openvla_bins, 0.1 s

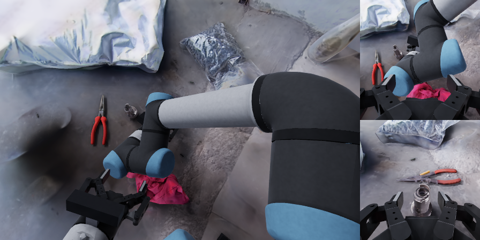R -42 -16 813, 48 -50 72, 79 61 -10, 58. L -130 141 523, 18 -43 88, 96 29 -6, 85. Camera 860, 0 -17 -98

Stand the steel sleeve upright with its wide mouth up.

128 128 127 128 127 128 162 128 128 128 128 128 128 255
